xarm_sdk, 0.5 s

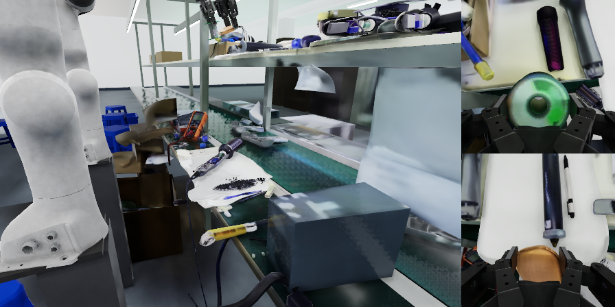R 572 46 555, 44 17 -88, 7 -98 -16, 51. L 604 347 601, 40 3 -92, -10 -99 -7, 72. Camera 147 -904 399, 38 86 -34, 91 -41 0
right.set_servo_cartesian([572.0, 46.1, 554.6, -169.7, -26.6, -0.4])
right.set_gripper_position(508)
left.set_servo_cartesian([604.1, 347.4, 601.0, -175.4, -23.2, -7.6])
left.set_gripper_position(717)

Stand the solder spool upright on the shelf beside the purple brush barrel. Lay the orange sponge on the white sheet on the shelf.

right.set_servo_cartesian([638.3, 93.9, 565.0, -172.8, -33.2, 4.3])
right.set_gripper_position(117)
left.set_servo_cartesian([681.5, 364.4, 614.8, -177.8, -27.3, -5.5])
left.set_gripper_position(319)
